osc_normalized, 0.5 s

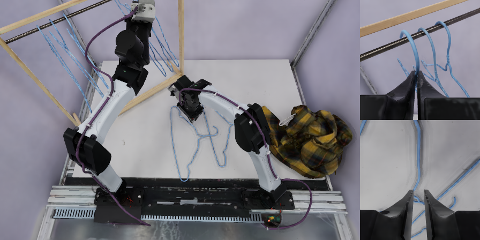R 345 1 72, 17 17 -97, 69 -72 0, 17. L 493 190 523, 93 8 36, 18 -95 -26, 4. Camera -160 16 962, 49 4 -87, 3 -100 -3

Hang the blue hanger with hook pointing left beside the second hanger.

[0.001, -0.001, 0.001, 0.001, 0.001, 0.000, 0.61, 0.114, 0.065, 0.001, 0.000, 0.000, 0.038, 1.00]
